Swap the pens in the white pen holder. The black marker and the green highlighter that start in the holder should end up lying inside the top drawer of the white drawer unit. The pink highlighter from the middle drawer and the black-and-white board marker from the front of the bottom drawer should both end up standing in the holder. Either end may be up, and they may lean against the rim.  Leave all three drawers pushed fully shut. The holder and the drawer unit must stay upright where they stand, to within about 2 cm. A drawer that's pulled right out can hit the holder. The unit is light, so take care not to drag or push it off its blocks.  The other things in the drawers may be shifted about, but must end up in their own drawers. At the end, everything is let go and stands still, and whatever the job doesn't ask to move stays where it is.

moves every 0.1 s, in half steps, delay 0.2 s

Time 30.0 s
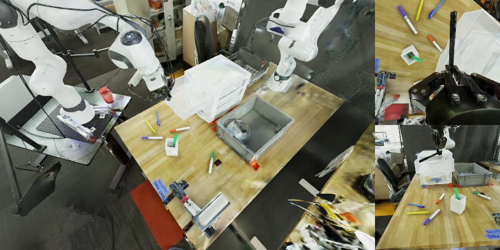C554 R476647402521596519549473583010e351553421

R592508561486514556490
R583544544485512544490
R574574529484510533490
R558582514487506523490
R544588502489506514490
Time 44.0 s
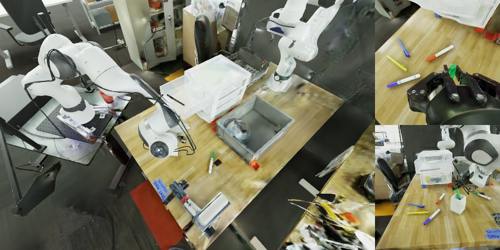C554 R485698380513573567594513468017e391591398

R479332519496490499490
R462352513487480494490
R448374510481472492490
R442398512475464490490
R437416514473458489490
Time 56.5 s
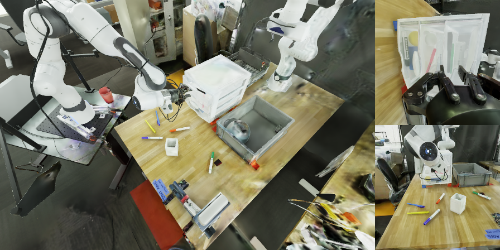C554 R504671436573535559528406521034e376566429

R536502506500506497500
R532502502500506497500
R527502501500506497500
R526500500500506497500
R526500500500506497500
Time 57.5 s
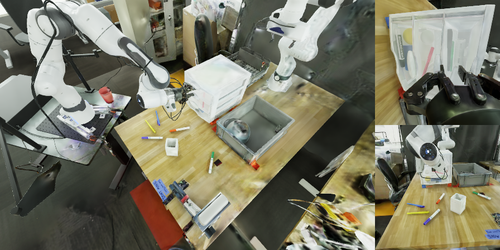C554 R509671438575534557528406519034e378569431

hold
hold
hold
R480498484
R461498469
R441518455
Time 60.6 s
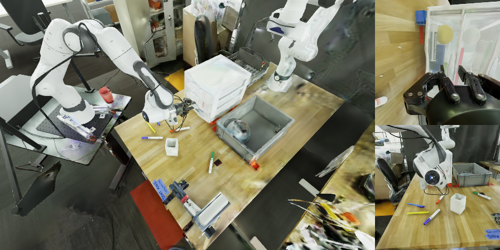C554 R509699437574535557526406523034e392585431

hold
R497498497
R497496497
R497496500
R497496503
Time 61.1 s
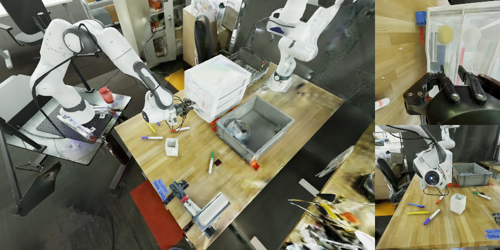C554 R509700436575535557528406521034e392585430

R497496503
R497496503
R499496502
R497496500
R497496500
R497498500
R496500502
R496500502
R494502501
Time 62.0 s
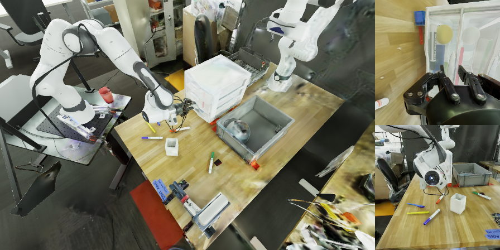C554 R510700436575534557527406520034e392585430

R497502500
R497500500
hold
R497500500500500500466
R497500500500500500466
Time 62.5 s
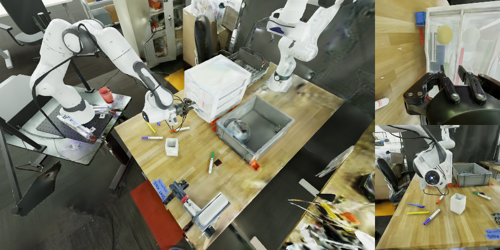C554 R509700437574535557528406521034e392585430

R497500500500500500469
R497500500500500500478
R497502500500500500484
R497502500500500500484
R497502500500500500484
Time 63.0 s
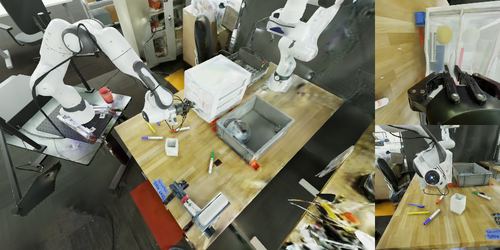C554 R509699437574535557528406521015e392584430

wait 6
R485502490
R471502479
R449502461
R429502448
R440502454
R433502449
R430502446
R438502453
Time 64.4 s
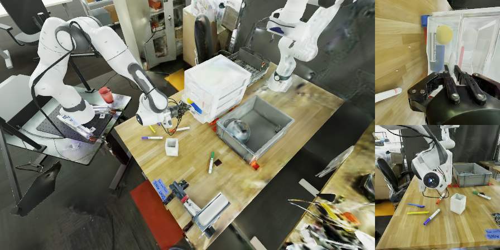C554 R501699431574535557528406521015e389581427

R432502448
R427502444
R436502451
R432502448
R429502445
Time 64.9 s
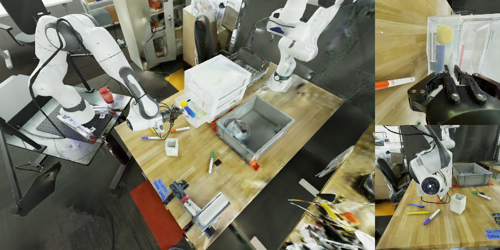C554 R490699422574535557528406520015e386577423

R438502450
R441502452
R447502457
R453502462
R460502467
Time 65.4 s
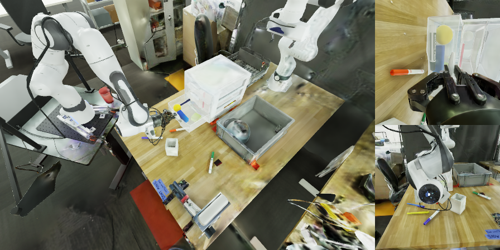C554 R478699413574535557528406520015e383573418

R467502471
R473504476
R478504480
R479504481
R479504481
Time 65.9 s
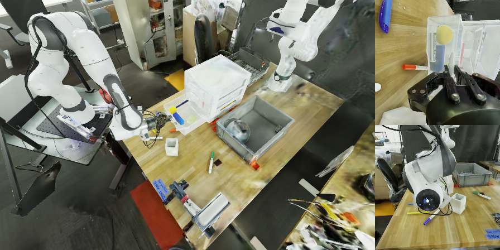C554 R472699409575535557528406520015e381572416

R481502479
R482502481
R487502484
R492504488
R495504491
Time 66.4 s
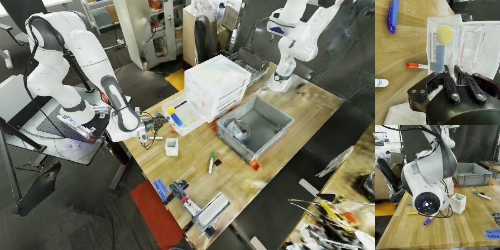C554 R469699407575535557528406520015e381571415

R496504492
R496504492
R496504492
R496504492
R499504494
R503504497
R504504498
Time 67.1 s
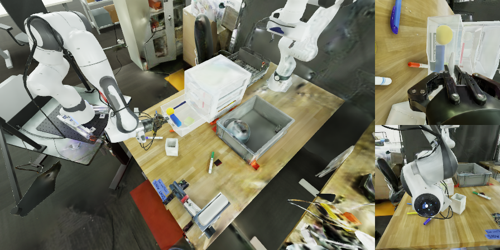C554 R468699406575535557528406520015e380571414

R506504499
R506504499
R506504499
R506504499
R506504499
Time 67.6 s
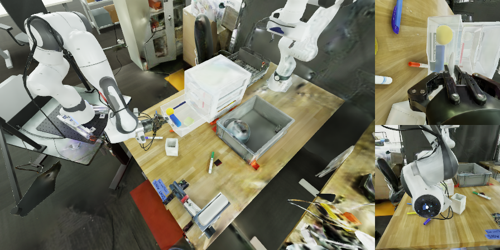C554 R468699406575534557528406520015e381571414

R506504499
R506504499
R504502498
R504502498
R504502498
R503502497
hold
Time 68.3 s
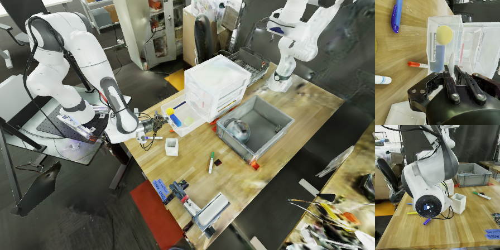C554 R468699406574534558527406521015e381572414

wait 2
R501502498499502502540
R501502498499502502540
R501502498499502502540
R503494503501502498538
R505488504501502498529
R505486504503502497520
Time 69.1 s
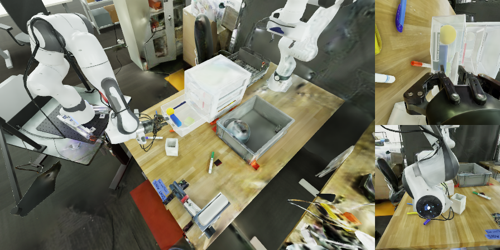C554 R468701405574536557528407522042e382573414

R503486503501502498512
R502486501
R502488501
R500488500
R500492500
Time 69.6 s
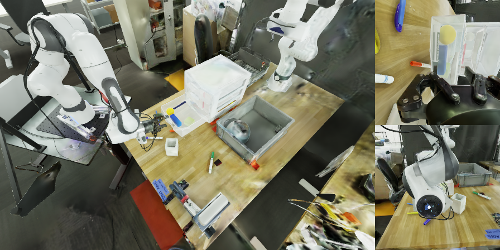C554 R468701405574535558528406522063e382573414

R497496500
R496498499
R494500501
R494500501
hold
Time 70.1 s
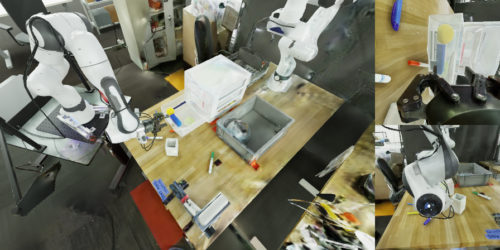C554 R469699405574535557527406522063e381572414

hold
R483490486
R464482471
R454474465492500509500
R445466463485498522500
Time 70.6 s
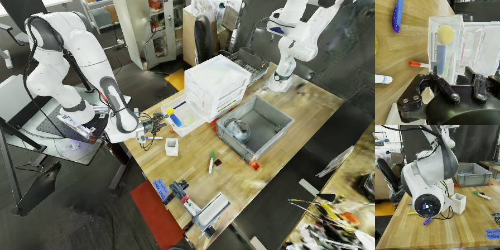C554 R468699405575535557528406521063e380571414

R457464483478496531500
R473460504473496537500
R488462524470494540500
R494470533469494542500
R495476529470494543500
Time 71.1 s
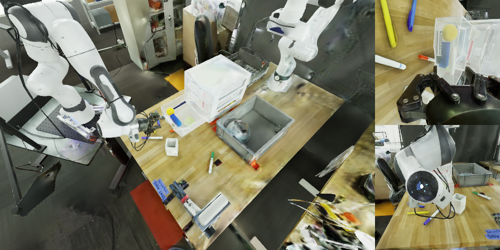C554 R462696400569552550542415531063e371563416

R494482523470496543500
R496484517469496542500
R500486516469496542500
R506486515466496542500
R510486516466498542500
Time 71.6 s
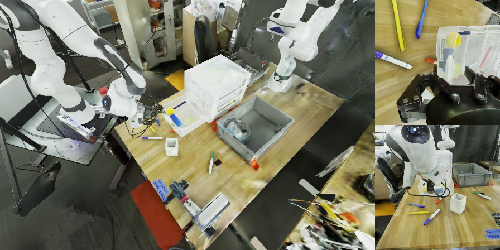C554 R460692405550578538563437546063e361556423

R513488516466498542500
R513488513466498542500
R509490508468500543500
R506492502466500545500
R503494503467500548500
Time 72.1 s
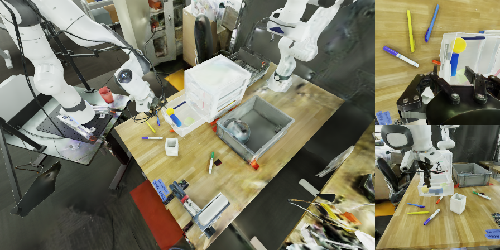C554 R461688411528594520574466557063e357555428

R503496497464500551500
R503498493461500551500
R504500488457500553500
R507518482458500549500
R509536479461500545500
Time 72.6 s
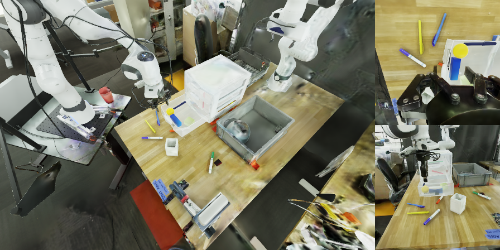C554 R461684417504600505579493561063e359556433

R508564471467500535500
R505584465474500526500
R497592462479500519500
R492590462486500514500
R485576457490502510500
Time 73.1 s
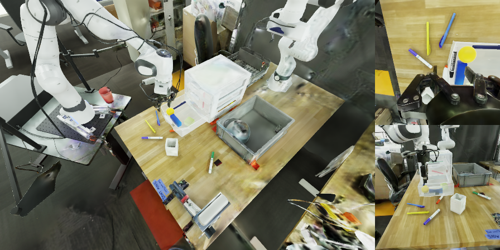C554 R462691418487599491578516561063e368563442

R478564454494502508500
R472556455495500506500
R469552459498500506500
R475540470498498506500
R482538478498496506500
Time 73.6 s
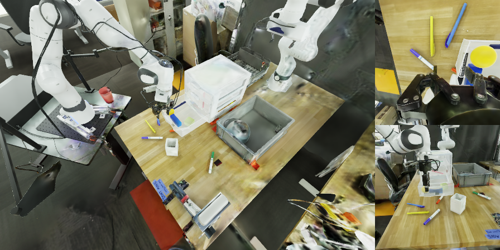C554 R459702413484598487578521559063e374568445

R488538483498496506500
R493534484499496507500
R494538482499496507500
R495538481499496507500
R495538481498496506500
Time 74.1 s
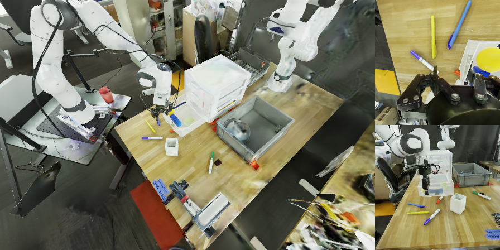C554 R457707412484598487579520558063e375569445

R495538481498494506500
R495538481498494506500
R494538482499494507500
R494534482499496507500
R495528481499496507500
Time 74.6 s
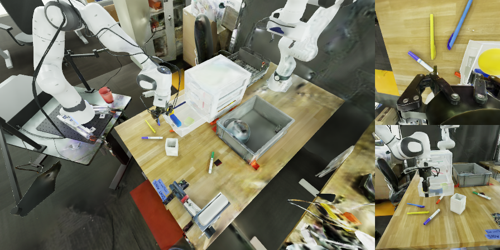C554 R457710412485598487579520558063e377571445

R497522482498496506500
R497518482498494506500
R497518482499494507500
R497518482499494507500
R495516483499496507500
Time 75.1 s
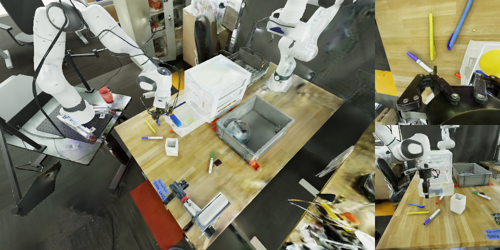C554 R456712412485598487579520558063e378572446

R497512487498498506500
R501508493
hold
hold
hold
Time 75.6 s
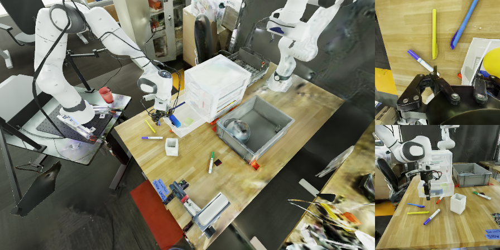C554 R456714410483598486577522559063e379573446

hold
hold
hold
hold
R502504504506500492500
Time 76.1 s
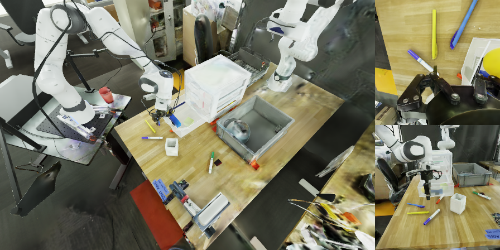C554 R456714410482597486577523559063e380574446

R505506507514500483500
R514510511521500471500
R516512515527500463500
R512506517526500464500
R509500518522500469500
R512492523513500477500
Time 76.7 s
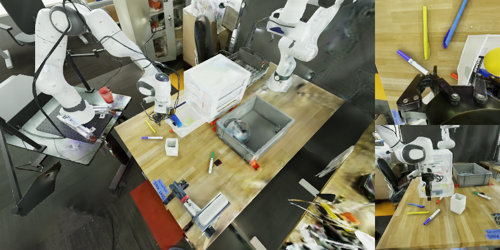C554 R460717411492600496579509561063e380573443

R519488528508500483500
R523488532503500487500
R528490535502500491500
R520476529501500493500
R512462520501500493500
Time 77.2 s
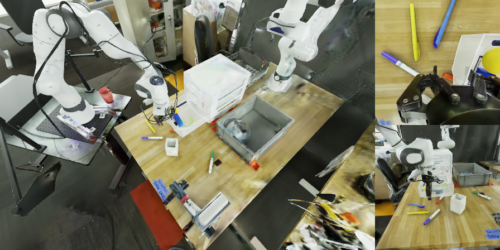C554 R464717415502600504579496561063e380572438

R500436510
R491412505
R493382505499510502500
R497362507497518503500
R507382513496524505500
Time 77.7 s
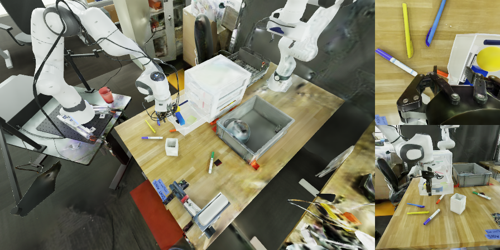C554 R468711417505600504578493562063e378570438

R515414517496526505500
R514450514495526506500
R514474508492524507500
R513486503492520507500
R510490498492514504500
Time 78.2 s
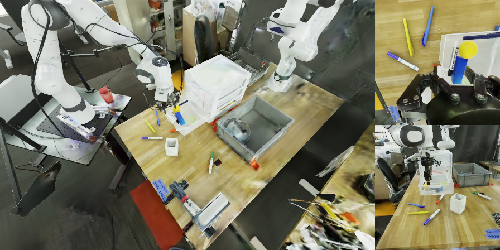C554 R472694420503600505585495552063e371564437

R511492496492512504500
R511490496492514504500
R514488498491514505500
R517488498491514505500
R513488497490512502500
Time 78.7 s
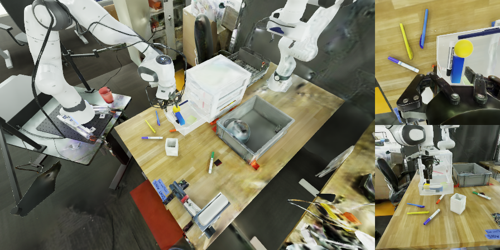C554 R474694421501600504589497545063e373565439

R508492493492508501500
R502492491492506501500
R498492490492504501500
R496490492493504502500
R496490492493504502500
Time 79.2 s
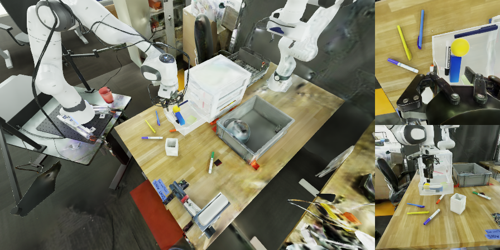C554 R476693422500600503591499541063e374567440

R498490496494504501500
R498494499
R497496500
hold
hold
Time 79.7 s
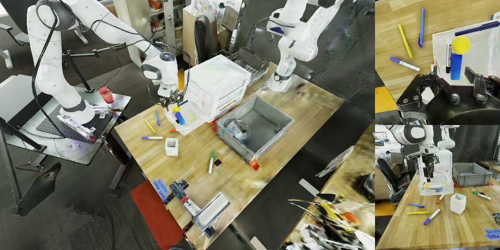C554 R476692421500600499592501540063e374567441

hold
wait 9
R487502513495498509469
R478504524491496518469
R467510540482496529473
R469512552477496535482
